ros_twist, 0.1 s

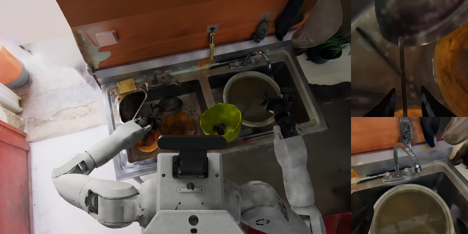R 498 -429 465, 93 -7 -37, -8 -100 -1, 89. L 480 152 95, 40 -22 -89, -49 -87 -1, 29. Camera -10 51 1558, 33 -1 -94, 0 -100 1

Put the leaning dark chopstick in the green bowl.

right_twist: {linear: {x: 0.000, y: 0.000, z: 0.000}, angular: {x: 0.00, y: 0.00, z: 0.00}}
right_gripper: {position: 0.089}
left_twist: {linear: {x: 0.025, y: 0.004, z: 0.009}, angular: {x: 0.02, y: -0.04, z: 0.02}}
left_gripper: {position: 0.029}
